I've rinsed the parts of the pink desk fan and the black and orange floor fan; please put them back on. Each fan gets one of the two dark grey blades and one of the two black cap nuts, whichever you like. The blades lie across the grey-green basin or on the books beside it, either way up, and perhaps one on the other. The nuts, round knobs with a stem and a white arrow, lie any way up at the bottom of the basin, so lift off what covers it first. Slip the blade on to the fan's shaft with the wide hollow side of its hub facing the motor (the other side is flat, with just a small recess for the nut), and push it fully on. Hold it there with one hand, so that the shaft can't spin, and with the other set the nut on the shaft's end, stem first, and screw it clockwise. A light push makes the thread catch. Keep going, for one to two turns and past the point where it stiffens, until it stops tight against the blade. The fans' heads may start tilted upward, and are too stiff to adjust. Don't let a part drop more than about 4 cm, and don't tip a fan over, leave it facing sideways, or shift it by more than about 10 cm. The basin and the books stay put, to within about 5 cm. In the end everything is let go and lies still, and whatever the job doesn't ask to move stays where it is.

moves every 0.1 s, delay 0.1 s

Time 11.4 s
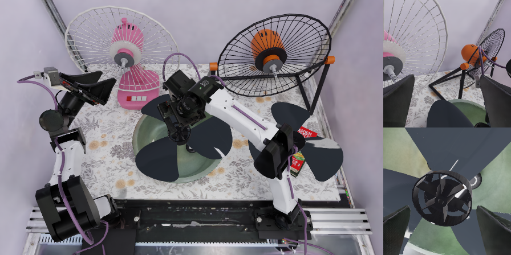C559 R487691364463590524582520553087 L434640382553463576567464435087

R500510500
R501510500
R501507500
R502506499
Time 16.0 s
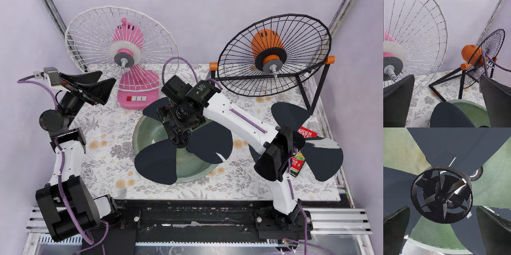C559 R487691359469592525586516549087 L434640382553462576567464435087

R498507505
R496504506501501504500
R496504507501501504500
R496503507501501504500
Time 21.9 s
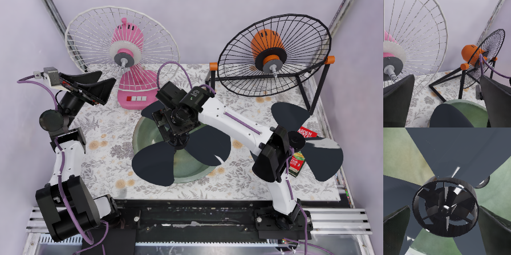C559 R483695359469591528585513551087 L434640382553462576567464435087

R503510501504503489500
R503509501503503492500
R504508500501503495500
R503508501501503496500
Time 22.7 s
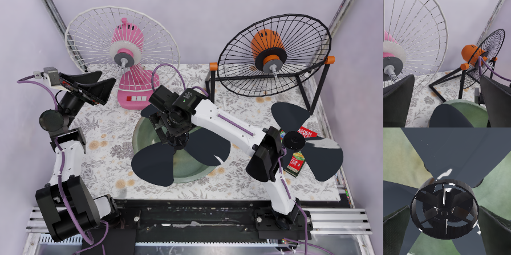C559 R483696359477592532586504551087 L434640382553462576567464435087

R502505500
R501503499
hold
hold
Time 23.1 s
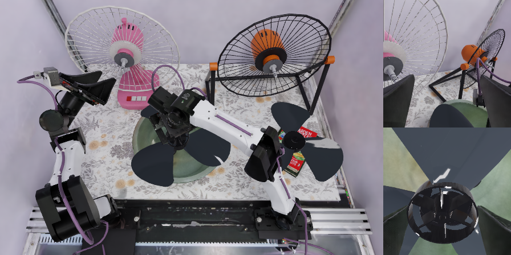C559 R483697359479592533587502549087 L434640382553462576567464435087

R501501498
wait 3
R501501499499500500460
R500501499499500500460
R500501499500500500460
R500501500500500500460
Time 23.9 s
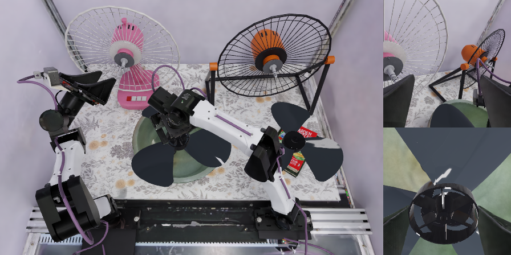C559 R483697359479592533587502549083 L434640382553462576567464435087

R500501500500500500460
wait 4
R495485503500499502490
R491470507501499504490
R491447509501498511490
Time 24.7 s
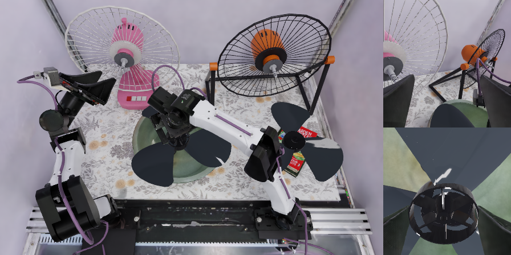C559 R483697359479592533587502549083 L434640382553462576567464435087

R495428510502497519490
R510420504500495526490
R521418503500493531490
R522423502501492536490
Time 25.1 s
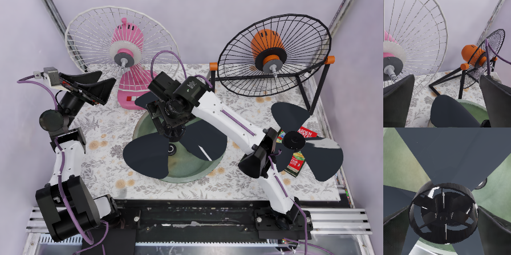C559 R481684361467590530586515550083 L434640382553462576567464435087

R512419504506492544490
R495421509510493550490
R482425516512494553490
R477426522513495554490 L522501495499507500500
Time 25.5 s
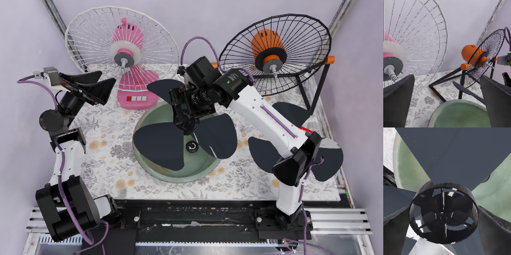C559 R492671361443578527578540548083 L434640382553462576567464435087

R476422524513496555490 L544501490499515500500
R484416520514494554490 L561501483499521500500
R491407513516493554490 L569503478498525500500
R501403503519490552490 L567506473498525500500
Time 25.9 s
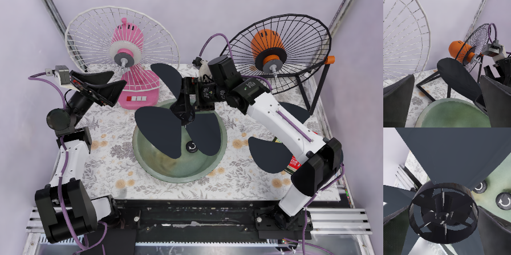C559 R490665368419551530559567545083 L446639379563462568558466426087

R508402495521488550490 L566507470497526500500
R516407484523485546490 L564508465497526500500
R523413476524483542490 L563506462497526500500
R530423466525480536490 L560506458498526501500
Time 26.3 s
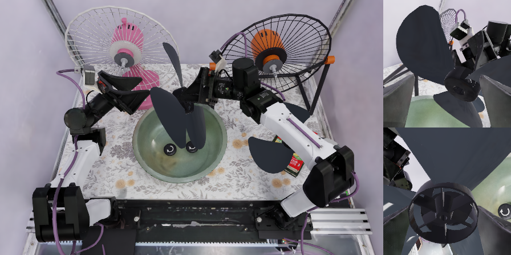C559 R493654370406516530530581550083 L466639370578462550537464414087

R534430458526479532490 L558506455498526501500
R539441449528479526490 L553506458498524501500
R541453442529479521490 L549506460498521501500
R532459451526484515490 L540505471498516501500
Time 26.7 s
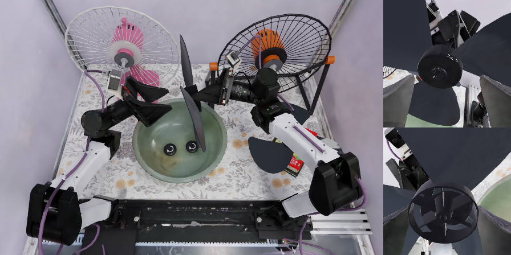C559 R501647366402491519504582558084 L482639359587462531517463408087

R521463463523489510490 L532505481498511501500
R511467475518494507490 L519505494498505501500
R508474483514497505490 L511504502
R507478489511499505490 L506503506
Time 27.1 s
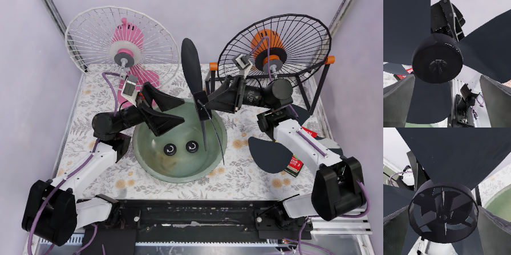C559 R507642356402480503487573567084 L493640349591463517502463407087

R506480491510500504490 L504502505
R505482493509501504490 L504501504
R504485495507501503490 L505501504
R502490498504501502490 L504501503
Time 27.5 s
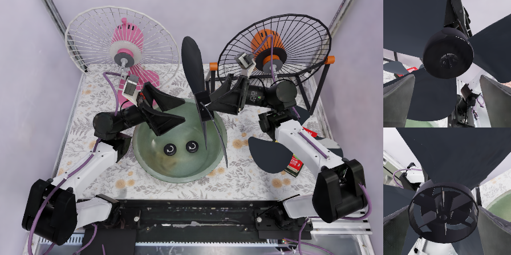C559 R508638353403477501485568572084 L493640350591463518503462408087

R500496502 L503500502
R499499504
R499499504
R499499504
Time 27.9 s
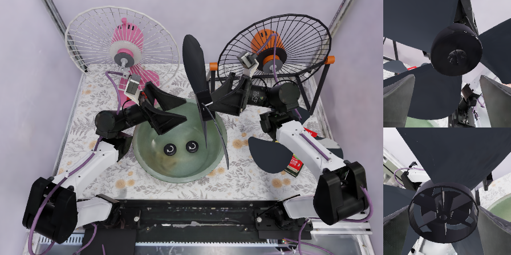C559 R509636352403476500484566574084 L494641351591464518503461408087

R499499504
R499500504
R499501504
R499503504
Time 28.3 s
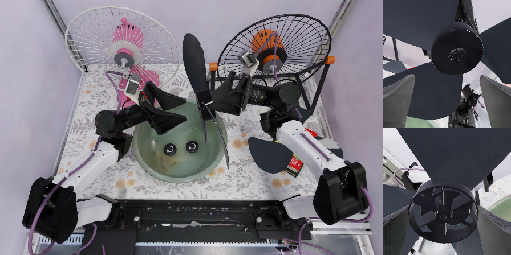C559 R509635352403476500484565574084 L494641351591463518503462408087

R499503503
R499503503
R500502502
hold
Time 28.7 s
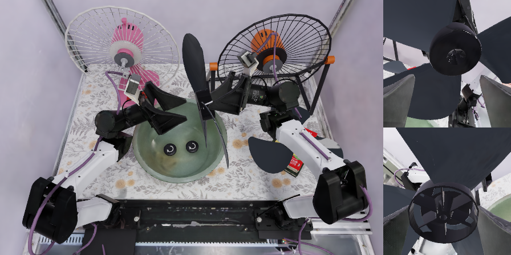C559 R509636353403476500484566574084 L494641351591463518503462408087

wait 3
L503499499
L505498498500500501500
L507498498
L507497500499499501500
L507498500
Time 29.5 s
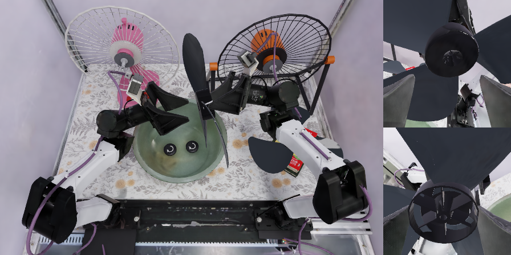C559 R509636353403476501484566573084 L496640350592464517502462408087

L506497501499498501500
L506497500
L506496500499498502500
L506496499
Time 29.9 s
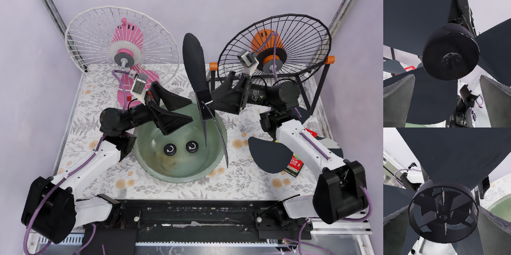C559 R509636353403476501484566573084 L499640350592465517502460408087

L506496499
L505496499
L505496500
L505496501
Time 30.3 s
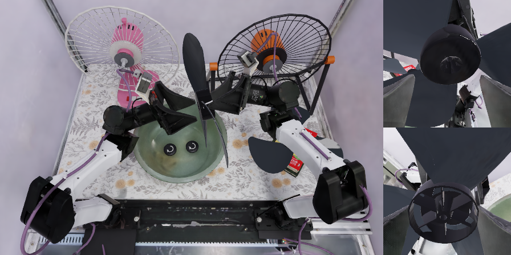C559 R509636353403476501484566573084 L501640350593467518503459409087

L505496502
L505498503
L505500503
L505500502
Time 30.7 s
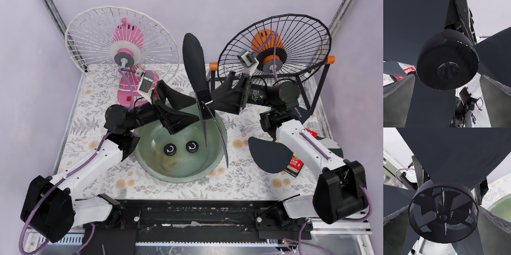C559 R509636353403476501484566573084 L503638350592466518503460408087

L504499500
L504497498
L503497497
L502497496
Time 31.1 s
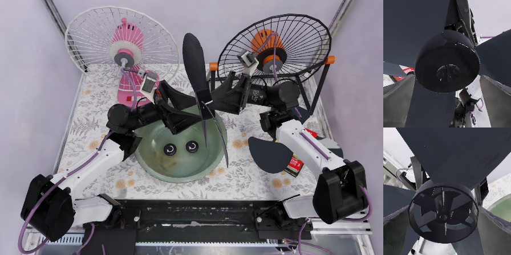C559 R509636353403476501484566573084 L505638349592466518503459409087

L501496496
L500495495
L500493496
L501492497
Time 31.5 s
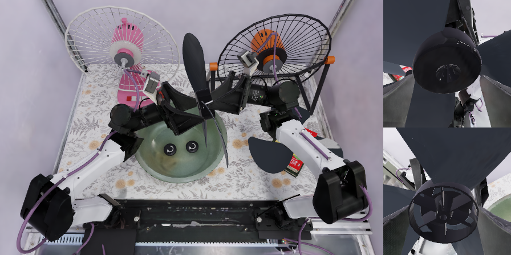C559 R509636353403476501484566573084 L506639349593468519504458409087

L502492498502497500500
L503493499501496501500
L503495499500493502500
L503495499500491503500
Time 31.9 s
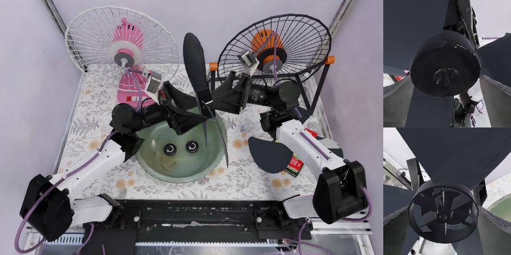C559 R509636353403476501485566573084 L507639349592468521506458410087

R498500498 L502495498500489504500
L502495498500488505500
L501495498501491504500
L499495497502495503500
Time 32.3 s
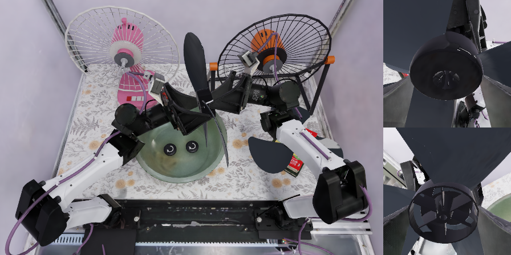C559 R509636353403476502485566573084 L509639350591473532518456412087

L498494497503498501500
L498494496
L498494496
L498493496
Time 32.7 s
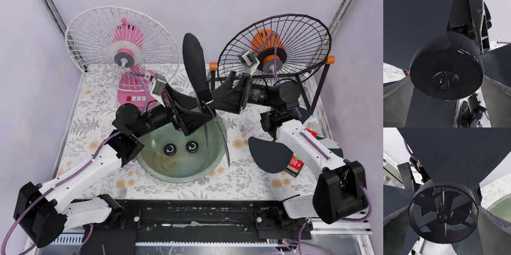C559 R509636353403476502485566573084 L509639350590475535521456413087

L498494496
L499494497
L499494497
L499494498
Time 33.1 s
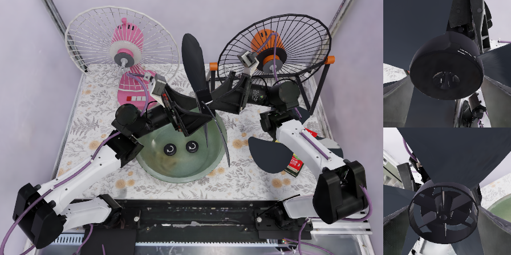C559 R509636353403476501484566573084 L509639350590475535522457412087

L499494498
L499494498
L499494498
L499494498
L499494498
L499494498
L499494498
L500495498
L500495498
L500495498
L500495498
L500495498
L500495498
L499496499
L500496499
L500496499501501499460
L499496499501500499460
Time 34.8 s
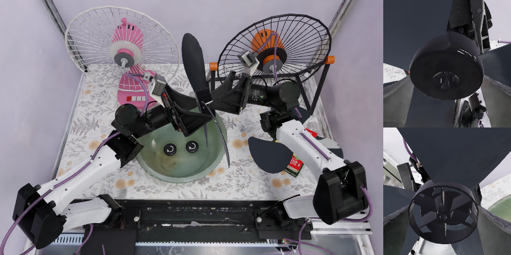C559 R509636353403475501484566574084 L509639350590475535522457412086

R500502502 L500497499501501499460
R500502502 L500497499501501499460
R500502502 L500497499501500499460
R500502501 L500497499
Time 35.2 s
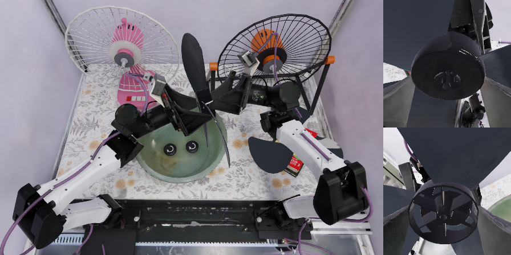C559 R509635353403475501484566574084 L509639350590475535522458412084

R500502501 L500497499
R500502501 L500497499
R500502501 L500497499
R499502501 L500497499
R499502501 L500497499
L500497499
L500497499
R500502501 L500497499
R500502501500500500514 L500497499
R500502500 L500497499
R499502500 L500497499
R500502500
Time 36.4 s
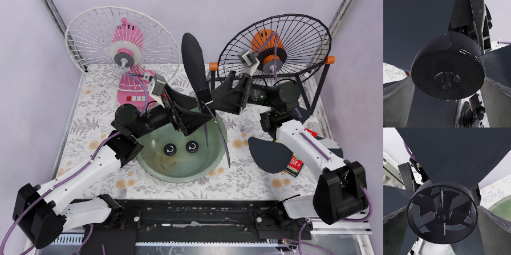C559 R509635353403475501484565574087 L509638350590474535522458412084

R500502500
R500502500
R504502501
R509501502
R519500505
R528499507
R536495517498503499500
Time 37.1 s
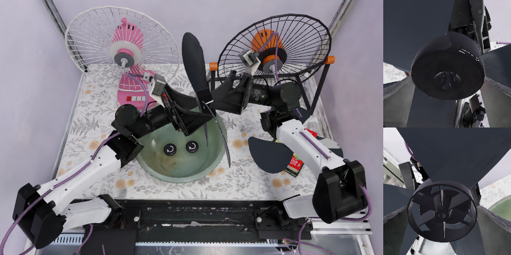C559 R511635353403475500483565574087 L509638350590474536523458412084

R538492525496506500500
R538488537493511500500 L484503513501490503490
R535479538495514499500 L470518534499476508490
R531476537497517497500 L457530551498464513490
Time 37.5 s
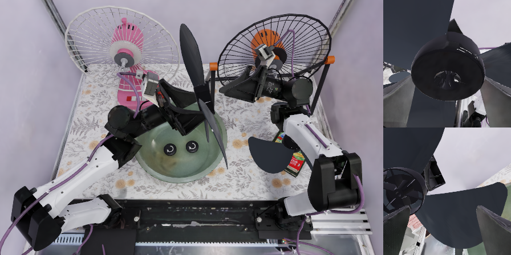C559 R522638366404477514492572569088 L507628346588464531519467408084

R528482538495520495500 L447537563498456516490
R525495535493521493500 L440547567495452519490
R525502532492522491500 L435556568493451521490
R526507524493521488500 L431565566490451523490
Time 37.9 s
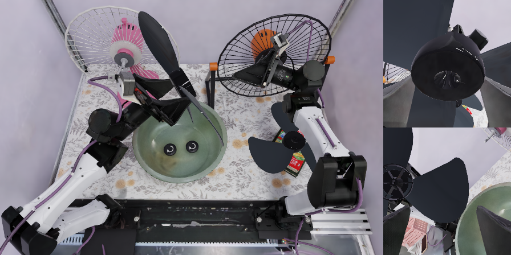C559 R531637379407484532508579561088 L491622355574458553548477415084

R527508516494520486500 L427572564489451524490
R528511506494518483500 L425580561486453525490
R529514499494517481500 L424584557484455524490
R530520490493515478500 L424587554483459522490
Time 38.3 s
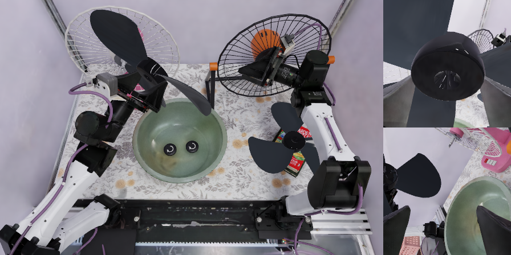C559 R539646387414502551529584546088 L471624367549461578580486442084

R532525484491514477500 L424589551482463520490
R534529475488512474500 L427592548482468517490
R536532469486510473500 L429590545484473513490
R539534463484508471500 L433589540486478510490
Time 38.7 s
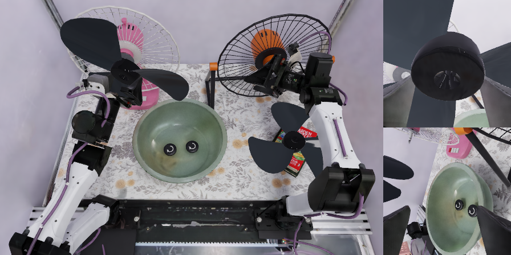C559 R548658386425530560553581526088 L449637379524468592596495473084

R541537459482507470500 L434587536487481507490
R544537459480507470500 L441584531488485505490
R546537462480508470500 L447579526488488504490
R550537471480510470500 L461567521490492503490
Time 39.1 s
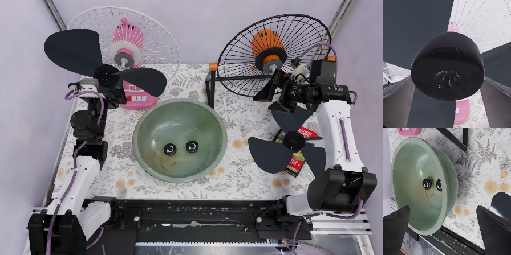C559 R559672376443562554575566504088 L429654390505474596600498494084

R553539480480512470500 L473555519492494503490
R557538491481515470500 L485545513492497502490
R560536498484518469500 L490541507491497502490
R562534502487519468500 L491540502489497501490
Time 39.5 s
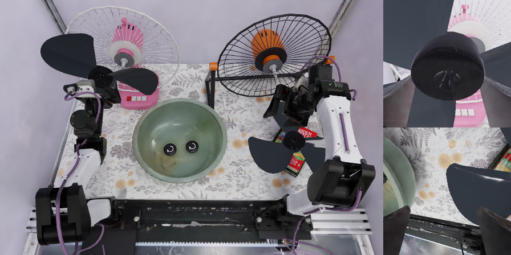C559 R573688369469587538590540481088 L422660395502472596600499498084

R564532503489520467500 L490541500488497501490
R559534502491520470500 L490545501486497501490
R554537501493519472500 L490547502485497501490
R541531503498515479500 L491544502486497500490
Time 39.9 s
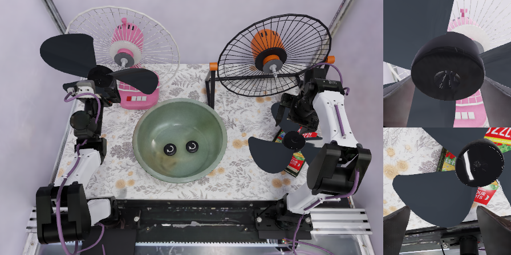C559 R589701368501597523593508465088 L422660395502471596600500498084

R529523507502512485500 L494535503488497500490
R519509511506509491500 L497524502491498500490
R512500512508507494500 L498512501495499500490
R508495512508505496500 L499503500
